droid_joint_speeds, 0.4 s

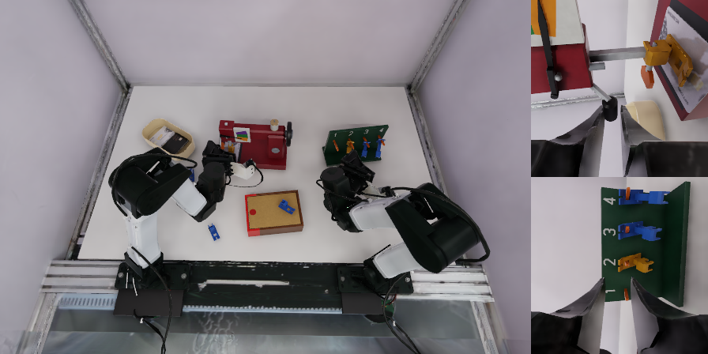R joints 32 85 17 40 67 105, 329 -268 120, 78 -60 -16, -24 -5 -97, 24. L joints -37 113 28 74 -33 83, 388 167 95, 99 -5 -16, -16 0 -99, 14. Camera -147 -22 874, 48 2 -88, 2 -100 -1

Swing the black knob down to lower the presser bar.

[0.00, 0.00, 0.00, 0.00, 0.00, 0.00, 0.72, -0.02, -0.06, -0.01, -0.06, -0.01, -0.01, 0.64]
